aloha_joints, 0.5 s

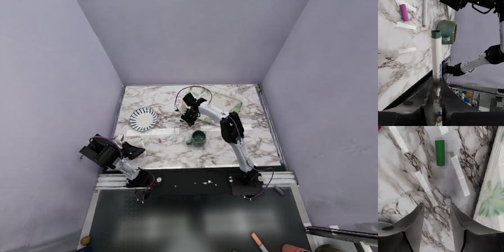R joints 38 135 114 -49 -12 -29, 392 22 33, 12 37 -92, 93 -36 -2, 38. L joints 56 98 39 -83 66 61, 161 310 109, 60 -76 -25, 10 -25 96, 11. Camera -160 42 959, 49 -1 -87, -2 -100 0
[0.976, 1.716, 0.674, -1.450, 1.152, 1.058, 0.13, 0.655, 2.363, 1.991, -0.860, -0.210, -0.513, 0.43]

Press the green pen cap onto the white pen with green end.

[0.976, 1.716, 0.674, -1.450, 1.152, 1.058, 0.00, 0.659, 2.320, 1.990, -0.758, -0.272, -0.508, 0.43]
